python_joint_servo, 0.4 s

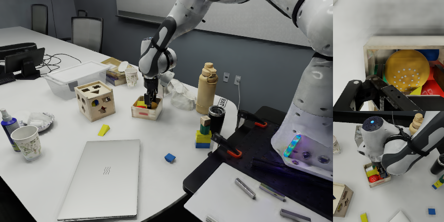R joints -10 63 4 -87 -8 150 -29, 668 -64 43, 0 0 -100, -44 90 0, 75. Camera -13 594 599, 56 -64 -53, -75 -67 1
arm.servo_j([-0.166, 1.093, 0.066, -1.521, -0.133, 2.620, -0.500])
arm.gripper.move(0.075)

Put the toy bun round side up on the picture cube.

arm.servo_j([-0.167, 1.093, 0.065, -1.521, -0.136, 2.620, -0.500])
arm.gripper.move(0.022)
